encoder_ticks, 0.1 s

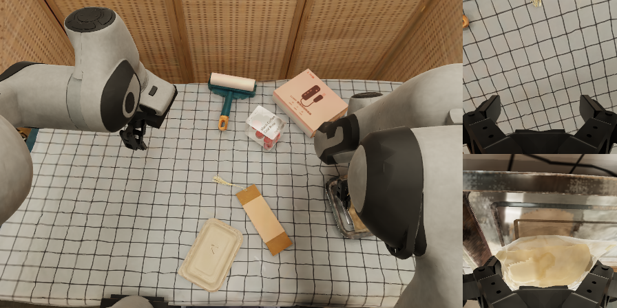R joints 18 27 -26 -133 -7 123 -65, 348 -365 26, -58 -21 -79, 30 -95 3, 77. L joints 7 -12 -11 -143 -3 131 60, 445 218 227, 0 0 -100, -96 28 0, 85. Camera 117 2 839, 41 2 -91, 5 -100 0
2257,2350,1753,530,1972,3450,1303,77,2133,1906,1918,420,2013,3536,2726,85

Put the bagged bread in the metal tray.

2247,2345,1765,530,2002,3469,1294,78,2134,1906,1917,419,2013,3538,2724,85
